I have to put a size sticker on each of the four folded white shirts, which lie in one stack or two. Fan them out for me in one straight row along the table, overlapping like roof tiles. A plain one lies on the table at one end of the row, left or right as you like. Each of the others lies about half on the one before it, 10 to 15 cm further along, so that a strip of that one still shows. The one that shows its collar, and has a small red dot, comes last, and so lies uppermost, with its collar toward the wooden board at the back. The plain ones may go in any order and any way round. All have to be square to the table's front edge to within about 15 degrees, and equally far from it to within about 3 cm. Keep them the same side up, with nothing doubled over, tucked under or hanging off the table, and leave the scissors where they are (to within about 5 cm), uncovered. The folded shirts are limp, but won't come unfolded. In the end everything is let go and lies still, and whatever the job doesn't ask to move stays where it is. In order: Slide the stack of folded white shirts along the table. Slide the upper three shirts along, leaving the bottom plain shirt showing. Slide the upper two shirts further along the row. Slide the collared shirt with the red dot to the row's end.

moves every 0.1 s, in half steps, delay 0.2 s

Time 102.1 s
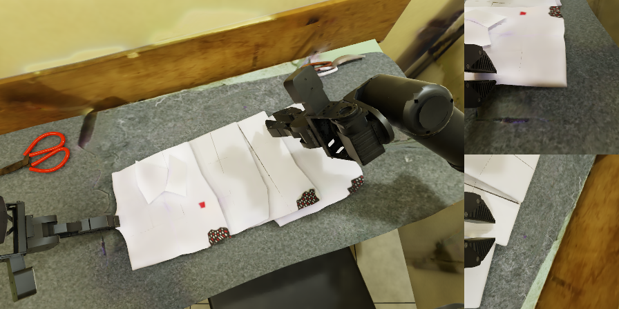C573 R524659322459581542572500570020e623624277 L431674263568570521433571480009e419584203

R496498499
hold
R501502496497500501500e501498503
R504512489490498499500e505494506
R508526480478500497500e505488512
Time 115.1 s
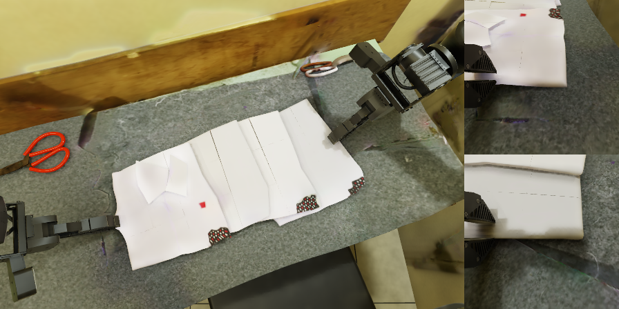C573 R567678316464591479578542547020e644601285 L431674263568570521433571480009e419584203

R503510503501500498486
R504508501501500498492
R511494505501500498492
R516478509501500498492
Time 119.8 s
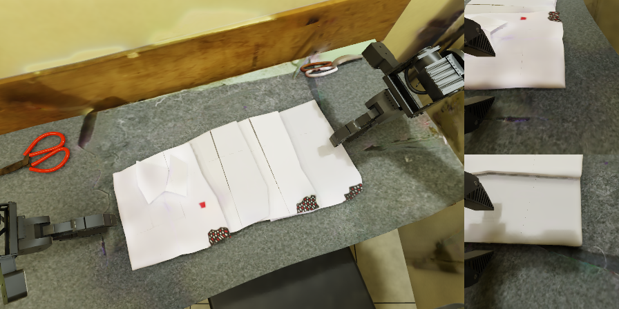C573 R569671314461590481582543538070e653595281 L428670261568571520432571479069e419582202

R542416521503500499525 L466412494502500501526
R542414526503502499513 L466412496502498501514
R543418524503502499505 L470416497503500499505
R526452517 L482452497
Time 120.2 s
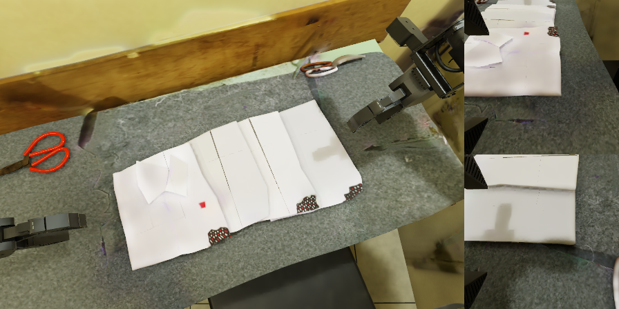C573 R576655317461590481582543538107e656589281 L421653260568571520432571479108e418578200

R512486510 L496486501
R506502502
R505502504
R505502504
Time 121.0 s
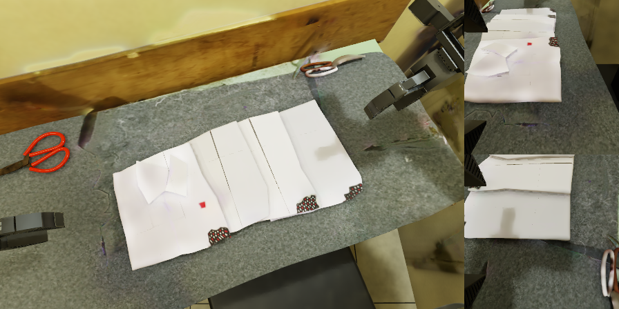C573 R579649319461590483582543538108e657585281 L419647259568570520433571480108e418576199

hold
hold
hold
hold
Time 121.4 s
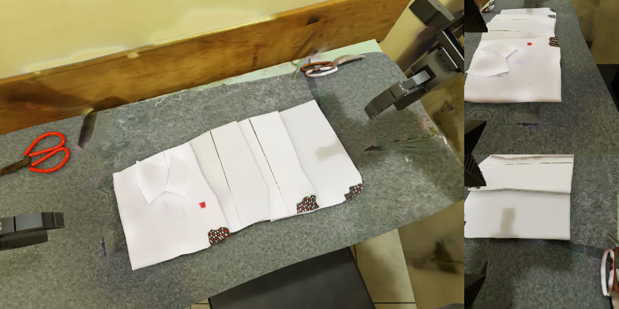C573 R579649319461591483582542538108e657585281 L419647259568570520433571480108e418576199

hold
hold
hold
hold
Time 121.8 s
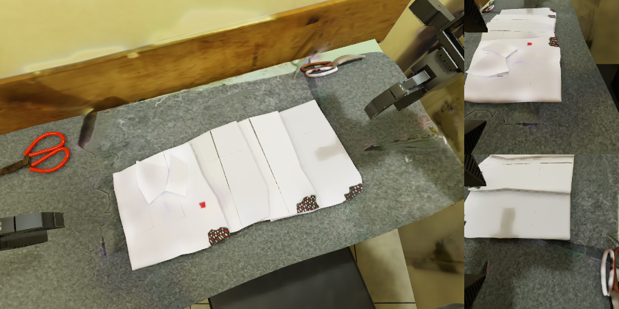C573 R579649319461591483582542538108e657585281 L419647259568570520433571480108e418576199

hold
hold
hold
hold
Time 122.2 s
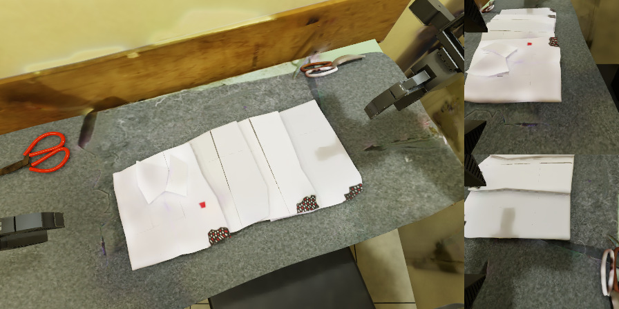C573 R579649319461591483582542538108e657585281 L419647259568570520433571480108e418576199

done
